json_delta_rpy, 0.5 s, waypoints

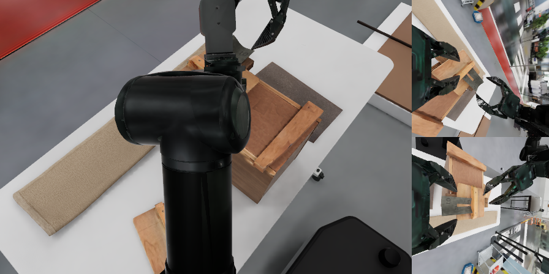R 563 -59 279, 4 67 -74, 100 1 6, 84. L 530 62 289, 56 -49 -67, -67 -74 -2, 47. Camera 234 389 780, 36 -38 -85, -73 -68 0

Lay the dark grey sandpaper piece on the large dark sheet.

{"right": {"position": {"x": -0.2, "y": 0.0, "z": -0.4}, "rotation": {"roll": -0.1, "pitch": 0.0, "yaw": 0.0}}, "left": {"position": {"x": 1.9, "y": 0.9, "z": 4.6}, "rotation": {"roll": -0.3, "pitch": -0.3, "yaw": 0.2}, "grip": 0.50}}
